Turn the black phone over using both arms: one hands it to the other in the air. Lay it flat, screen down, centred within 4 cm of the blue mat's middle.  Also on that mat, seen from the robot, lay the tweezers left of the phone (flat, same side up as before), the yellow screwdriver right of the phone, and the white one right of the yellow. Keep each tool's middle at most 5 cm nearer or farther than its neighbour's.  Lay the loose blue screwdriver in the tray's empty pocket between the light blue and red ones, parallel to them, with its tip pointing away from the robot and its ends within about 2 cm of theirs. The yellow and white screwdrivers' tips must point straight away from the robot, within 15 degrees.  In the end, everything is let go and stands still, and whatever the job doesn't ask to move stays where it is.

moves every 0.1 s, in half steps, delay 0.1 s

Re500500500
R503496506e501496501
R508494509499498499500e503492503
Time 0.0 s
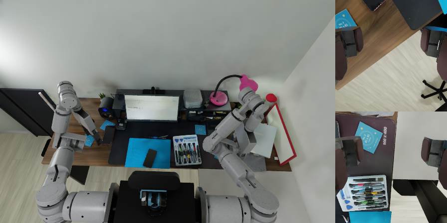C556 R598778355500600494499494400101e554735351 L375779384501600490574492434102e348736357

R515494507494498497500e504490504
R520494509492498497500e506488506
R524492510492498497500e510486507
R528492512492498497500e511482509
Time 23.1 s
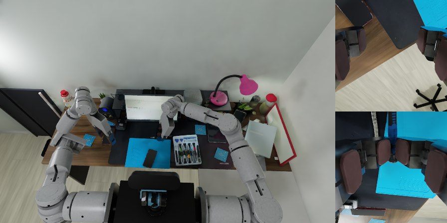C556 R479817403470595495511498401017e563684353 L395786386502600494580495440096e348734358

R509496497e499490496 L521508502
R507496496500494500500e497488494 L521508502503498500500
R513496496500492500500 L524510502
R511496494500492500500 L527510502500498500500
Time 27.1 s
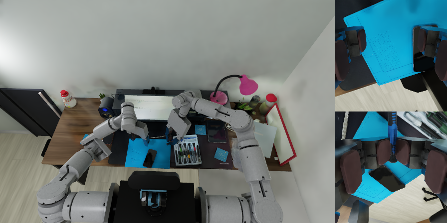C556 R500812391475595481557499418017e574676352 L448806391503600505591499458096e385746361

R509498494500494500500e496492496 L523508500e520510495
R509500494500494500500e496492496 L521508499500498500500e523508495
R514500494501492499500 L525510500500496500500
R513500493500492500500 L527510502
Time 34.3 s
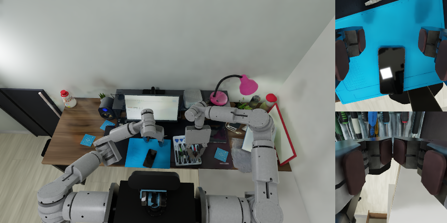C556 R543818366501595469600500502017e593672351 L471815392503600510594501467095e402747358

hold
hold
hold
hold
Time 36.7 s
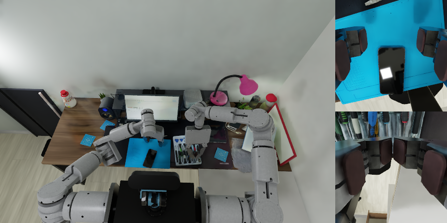C556 R543818366501595469600500502017e593672351 L471815392503600510594501467094e402747358

hold
hold
L500500500500500500505
hold
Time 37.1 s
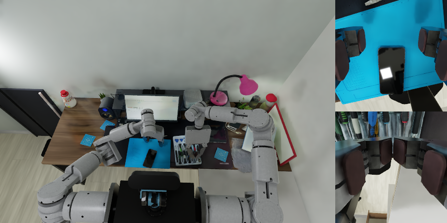C556 R543818366501595469600500502017e593672351 L471815392503600510594501467097e402747358

hold
L500500500500500500506
hold
hold
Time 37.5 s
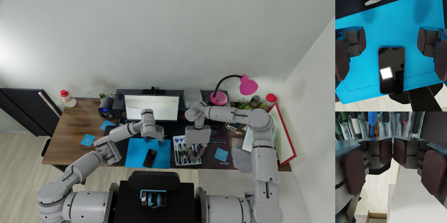C556 R543818366501595469600500502017e593672351 L471815392503600510594501467093e402747358

L500500500500500500506
hold
hold
L500500500500500500506
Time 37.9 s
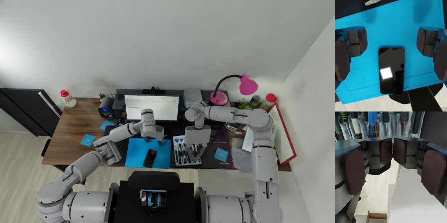C556 R543818366501595469600500502017e593672351 L471815392503600510594501467095e402747358

hold
hold
L500500500500500500505
hold
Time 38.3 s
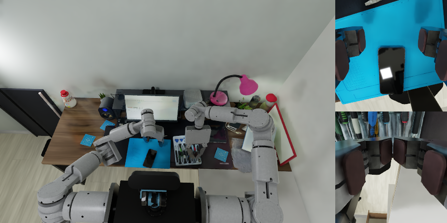C556 R543818366501595469600500502017e593672351 L471815392503600510594501467095e402747358

hold
hold
hold
hold
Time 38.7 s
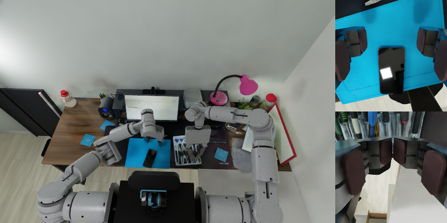C556 R543818366501595469600500502017e593672351 L471815392503600510594501467095e402747358

hold
hold
L500500500500500500505
hold
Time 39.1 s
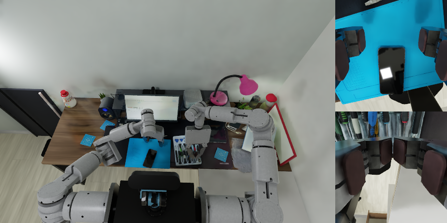C556 R543818366501595469600500502017e593672351 L471815392503600510594501467097e402747358

hold
L500500500500500500506
hold
hold
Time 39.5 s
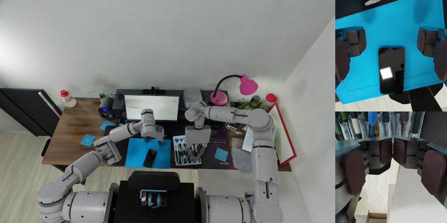C556 R543818366501595469600500502017e593672351 L471815392503600510594501467093e402747358

L500500500500500500507
hold
hold
L500500500500500500505
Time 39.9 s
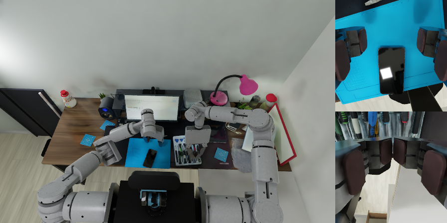C556 R543818366501595469600500502017e593672351 L471815392503600510594501467095e402747358

hold
hold
L500500500500500500505
hold
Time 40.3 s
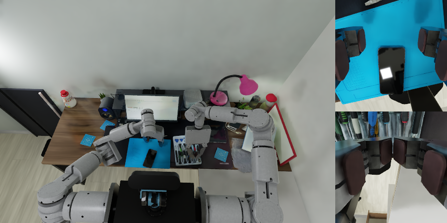C556 R543818366501595469600500502017e593672351 L471815392503600510594501467095e402747358

hold
hold
hold
hold
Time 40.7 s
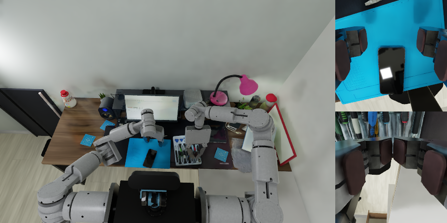C556 R543818366501595469600500502017e593672351 L471815392503600510594501467095e402747358

hold
hold
L500500500500500500505
hold
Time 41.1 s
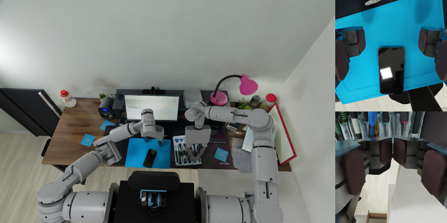C556 R543818366501595469600500502017e593672351 L471815392503600510594501467097e402747358

hold
L500500500500500500506
hold
hold
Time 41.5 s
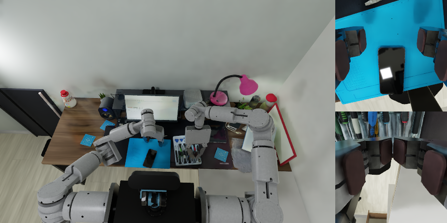C556 R543818366501595469600500502017e593672351 L471815392503600510594501467093e402747358

L500500500500500500507
hold
hold
L500500500500500500506
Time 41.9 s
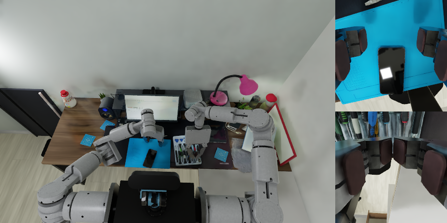C556 R543818366501595469600500502017e593672351 L471815392503600510594501467095e402747358

hold
hold
hold
hold
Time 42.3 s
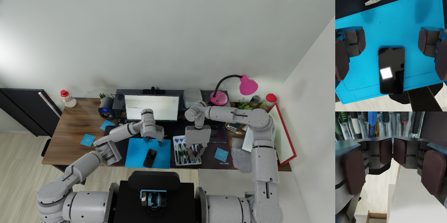C556 R543818366501595469600500502017e593672351 L471815392503600510594501467095e402747358

hold
hold
hold
hold
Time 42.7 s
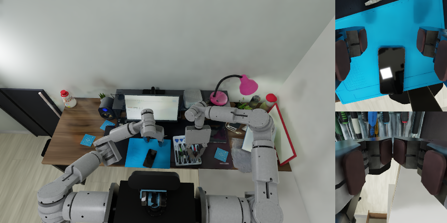C556 R543818366501595469600500502017e593672351 L471815392503600510594501467095e402747358

hold
hold
L500500500500500500505
hold
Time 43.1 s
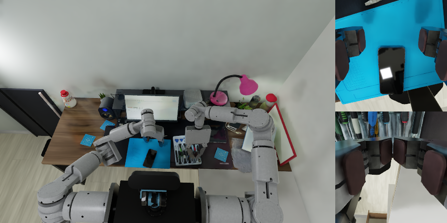C556 R543818366501595469600500502017e593672351 L471815392503600510594501467097e402747358

hold
L500500500500500500506
R494500503504502499540
R490500507510506499540
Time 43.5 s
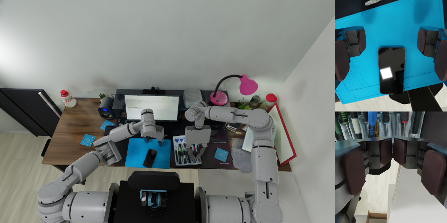C556 R543818366501595470600500502031e593671350 L471815392503600510594501467093e402747358

R487500510513508499524 L500500500500500500507
R487498510513508499510
R489498508513508499500
R494498506508506500500 L500500500500500500505
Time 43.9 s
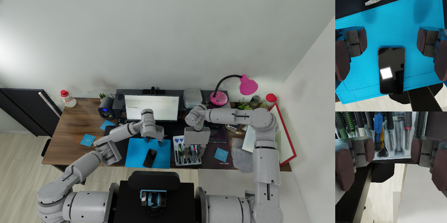C556 R540818368499598479600500495067e592666348 L471815392503600510594501467095e402747358

R496498504507504499500
R493500507507506499500
R491500506508506500500 L500500500500500500505
R493500507508506500500
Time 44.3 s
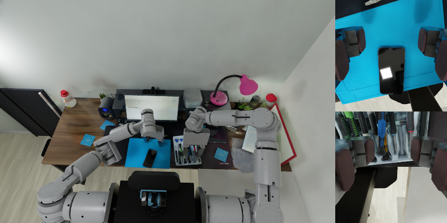C556 R538818370499599484600500491068e591661345 L471815392503600510594501467095e402747358

R496498504507504499500
R494500503507504499500
R496500504504504499500
R496498504504502499500
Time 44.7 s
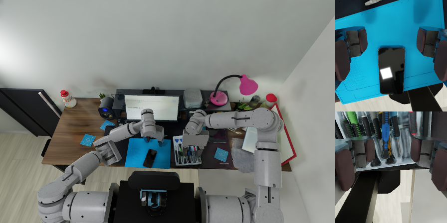C556 R537818370499599489599500487068e589658343 L471815392503600510594501467094e402747358

R496500504506502500500
R497500503
R497500503503504500500 L500500500500500500505
R494500503
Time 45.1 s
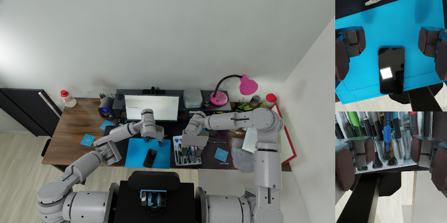C556 R536818371499600492599500486068e587656341 L471815392503600510594501467097e402747358

R497500503504502499500
R497500503 L500500500500500500506
R499498501504502499500
R496500501
